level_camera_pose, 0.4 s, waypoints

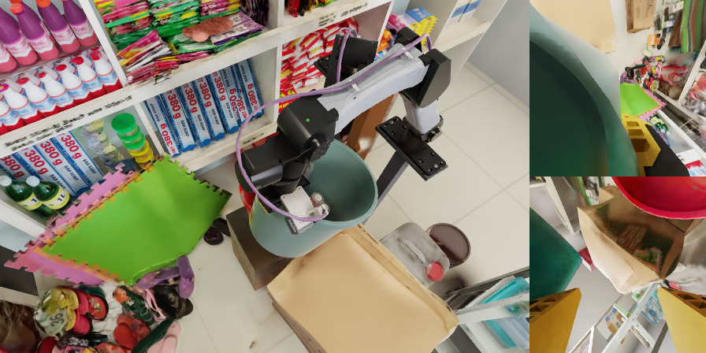R 192 871 438, 0 62 -78, 44 70 56, 93. L 18 626 282, -18 98 -11, -80 -21 -57, 5. Camera 752, 0 87 49, 100 0 0
R548718360500562422544570556093 L505657321482598489420479443005

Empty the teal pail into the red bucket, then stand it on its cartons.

R548719356498558418547572550093 L503648322479596482425473440000
